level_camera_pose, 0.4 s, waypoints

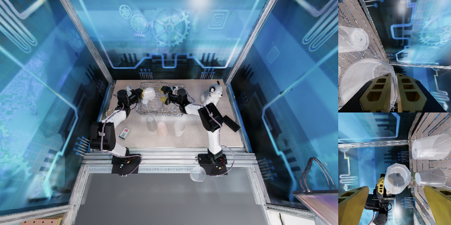R -68 756 610, -90 5 44, 3 100 -5, 91. L -191 723 609, 58 18 80, 12 -98 13, 8. Camera 953, 0 86 51, 100 0 0
R483689403410505544503600495091 L452681402558518580512402513008

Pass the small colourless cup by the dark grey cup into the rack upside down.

R483683403411500545500600499093 L454674402561509578509400504000
